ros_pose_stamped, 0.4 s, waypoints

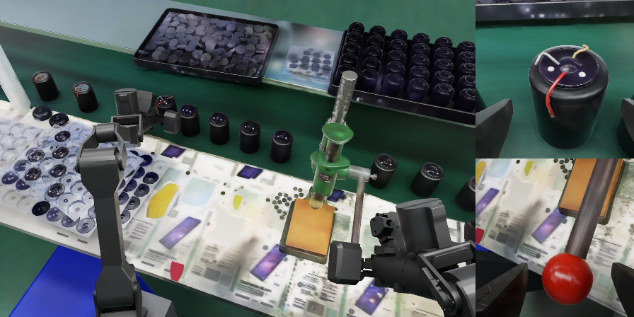R 162 -133 252, 38 48 -79, 36 -86 -35, 56. L 572 476 60, 90 3 -43, 3 -100 -1, 73. Camera -188 -36 891, 61 21 -77, 32 -95 0
right_pose: {position: {x: 0.1616, y: -0.1329, z: 0.2524}, orientation: {x: -0.936, y: -0.139, z: -0.237, w: 0.221}}
right_gripper: {position: 0.0557}
left_pose: {position: {x: 0.5722, y: 0.4763, z: 0.0597}, orientation: {x: -0.846, y: -0.012, z: -0.533, w: 0.012}}
left_gripper: {position: 0.0729}

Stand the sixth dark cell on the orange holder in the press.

right_pose: {position: {x: 0.1618, y: -0.1333, z: 0.2529}, orientation: {x: -0.935, y: -0.143, z: -0.236, w: 0.223}}
right_gripper: {position: 0.0560}
left_pose: {position: {x: 0.5212, y: 0.5456, z: 0.0857}, orientation: {x: -0.835, y: -0.118, z: -0.531, w: 0.079}}
left_gripper: {position: 0.0731}
